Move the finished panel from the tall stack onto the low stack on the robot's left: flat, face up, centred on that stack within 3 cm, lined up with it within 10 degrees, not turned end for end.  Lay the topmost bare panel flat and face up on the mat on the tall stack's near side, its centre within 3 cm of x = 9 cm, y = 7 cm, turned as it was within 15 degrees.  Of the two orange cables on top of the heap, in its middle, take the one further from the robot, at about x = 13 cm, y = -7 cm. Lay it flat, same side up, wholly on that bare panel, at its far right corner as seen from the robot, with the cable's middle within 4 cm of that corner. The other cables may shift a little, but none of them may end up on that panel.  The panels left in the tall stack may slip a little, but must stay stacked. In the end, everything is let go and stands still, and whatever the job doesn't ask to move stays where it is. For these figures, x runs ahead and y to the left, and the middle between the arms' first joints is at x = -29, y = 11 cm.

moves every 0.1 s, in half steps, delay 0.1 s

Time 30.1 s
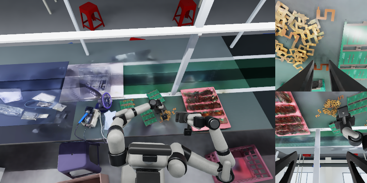C558 R573729346502584555400501503089e612722260 L536807386500600499407500462027e462731339

L405512530
L448514515
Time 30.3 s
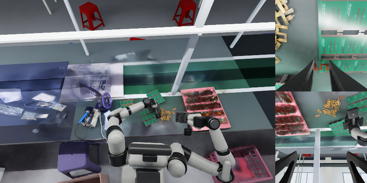C558 R573729346502584555400501503089e612722260 L524809389499600500407499462027e455728339

L483512509
L504504504
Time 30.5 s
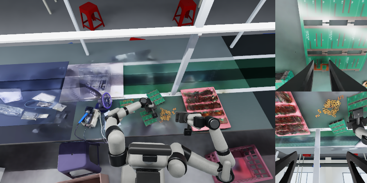C558 R573729346502584555400501503089e612722260 L523810389499600500407499462027e454728339

L506500503
L504500504
